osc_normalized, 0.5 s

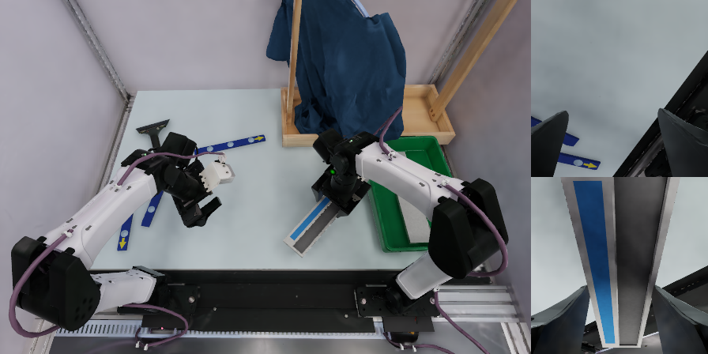R 232 -147 105, 10 -8 -99, -67 -74 -1, 64. L 212 207 130, 14 -34 -93, -88 -47 3, 88. Camera -126 11 858, 51 2 -86, 1 -100 -2

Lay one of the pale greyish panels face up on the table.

[-0.034, 0.324, -0.123, -0.012, 0.001, -0.251, 0.50, 0.005, 0.005, -0.046, 0.076, 0.020, -0.053, -1.00]
